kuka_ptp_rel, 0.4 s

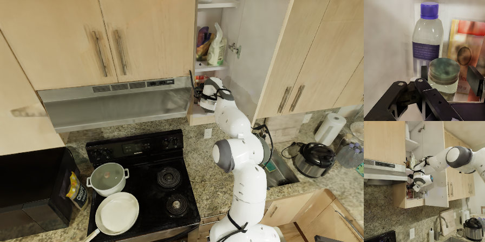R joints -16 26 16 -81 98 168 73, 870 -71 765, 95 21 -23, 21 -98 0, 56. Camera -218 289 1463, 74 -16 -65, -21 -98 0

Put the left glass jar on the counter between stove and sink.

PTP_REL {A1 0.61, A2 1.81, A3 0.06, A4 2.29, A5 -2.01, A6 0.60, A7 1.74}
GRIP(55.1)
